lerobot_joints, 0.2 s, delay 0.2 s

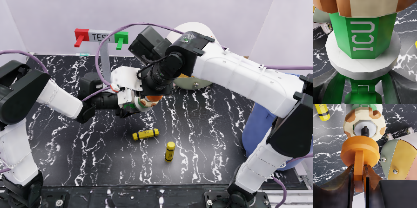R joints 57 87 91 -64 13 -49, 244 -50 242, 46 27 -85, 85 15 51, 9. L joints -29 103 40 44 47 42, 326 6 97, 22 -96 -19, -88 -10 -47, 46. Camera -254 -10 708, 69 -6 -72, -2 -100 6
{"right_j1.pos": 57.2, "right_j2.pos": 87.4, "right_j3.pos": 91.2, "right_j4.pos": -64.5, "right_j5.pos": 13.2, "right_j6.pos": -49.0, "right_grip.pos": 10, "left_j1.pos": -28.6, "left_j2.pos": 102.6, "left_j3.pos": 39.5, "left_j4.pos": 44.4, "left_j5.pos": 47.4, "left_j6.pos": 42.1, "left_grip.pos": 52}

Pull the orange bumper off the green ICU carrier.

{"right_j1.pos": 65.1, "right_j2.pos": 92.3, "right_j3.pos": 88.9, "right_j4.pos": -73.1, "right_j5.pos": 4.0, "right_j6.pos": -42.1, "right_grip.pos": 0, "left_j1.pos": -28.6, "left_j2.pos": 102.5, "left_j3.pos": 39.5, "left_j4.pos": 44.4, "left_j5.pos": 47.4, "left_j6.pos": 42.1, "left_grip.pos": 40}
